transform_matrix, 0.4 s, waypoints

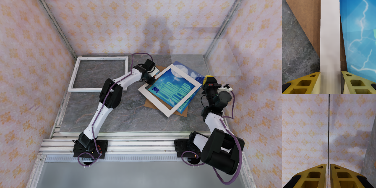R 340 -385 249, 100 1 7, 7 1 -100, 2. L 472 -81 28, 32 -38 -87, -74 -68 2, 23. Camera -112 3 852, 49 0 -87, 0 -100 0
right matrix: 0.006 0.072 0.997 0.340 -1.000 0.007 0.005 -0.385 -0.006 -0.997 0.072 0.249; gripper: 0.002
left matrix: 0.594 -0.737 0.323 0.472 -0.633 -0.676 -0.376 -0.081 0.495 0.019 -0.868 0.028; gripper: 0.023

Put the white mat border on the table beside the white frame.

right matrix: 0.006 0.081 0.997 0.340 -1.000 0.002 0.005 -0.385 -0.001 -0.997 0.081 0.250; gripper: 0.000
left matrix: 0.566 -0.738 0.368 0.478 -0.615 -0.675 -0.407 -0.083 0.549 0.003 -0.836 0.054; gripper: 0.000
